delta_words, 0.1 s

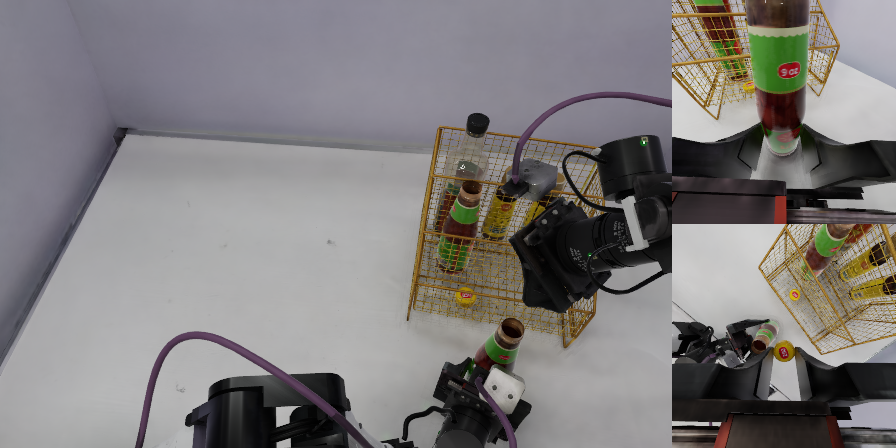R 250 552 360, -35 84 41, 75 0 66, 33. L 217 727 322, 50 0 87, 87 1 -50, 53. Camera 777, 0 77 64, 100 0 0

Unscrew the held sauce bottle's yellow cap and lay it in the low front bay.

R right 10 down 6 away 19 tipaway 1 cw 16 tipleft 1 close 33 L right 0 close 41
